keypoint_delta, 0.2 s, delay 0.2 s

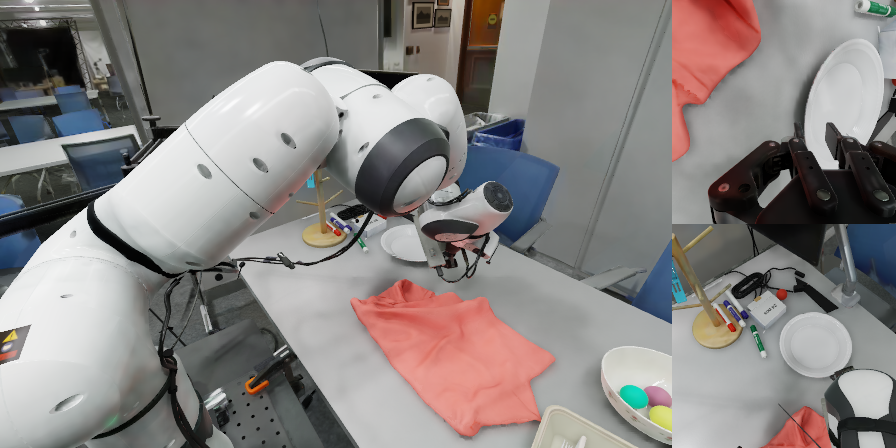R 247 566 788, -16 80 58, -16 -60 78, 29. Camera 639, -3 49 87, 100 6 0

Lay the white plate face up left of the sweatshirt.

R507502506506502500504495506
